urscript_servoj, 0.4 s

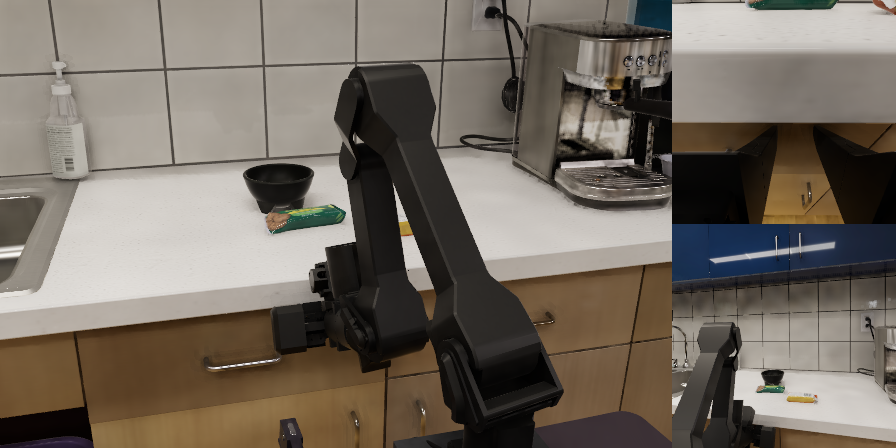R joints 13 134 24 86 11 4, 391 53 114, 92 1 -40, 1 -100 1, 33. Camera -437 253 572, 91 -23 -35, -24 -97 0
servoj([0.2186, 2.3358, 0.4193, 1.4983, 0.1948, 0.0779])
rq_move(157)

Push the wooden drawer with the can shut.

servoj([0.1790, 2.3133, 0.3833, 1.4607, 0.1745, 0.0686])
rq_move(155)
